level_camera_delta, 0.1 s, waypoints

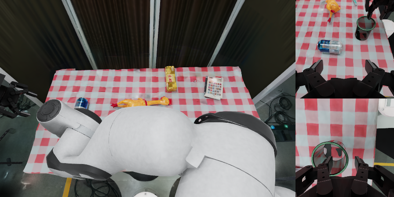R -266 736 194, 0 100 1, 2 1 -100, 46. L -500 647 328, 61 79 1, 1 0 -100, 85. Camera 867, 0 87 49, 100 0 0

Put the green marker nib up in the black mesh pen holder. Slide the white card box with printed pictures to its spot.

R550500530499501500539 L500499501500500499501
